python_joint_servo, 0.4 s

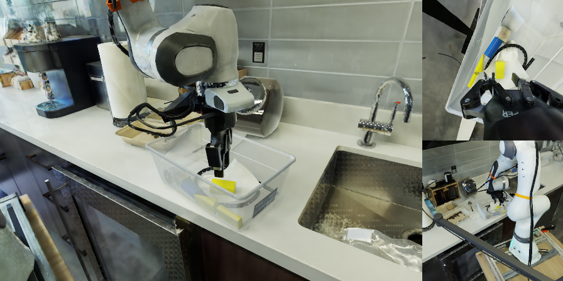R joints -2 15 -6 -145 4 162 49, 457 -72 79, 1 0 -100, 88 48 1, 53. Camera 81 -439 419, 61 65 -45, 71 -70 -6
arm.servo_j([-0.038, 0.267, -0.108, -2.527, 0.067, 2.820, 0.857])
arm.gripper.move(0.053)

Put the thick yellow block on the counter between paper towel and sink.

arm.servo_j([-0.045, 0.344, -0.095, -2.501, 0.090, 2.866, 0.842])
arm.gripper.move(0.052)
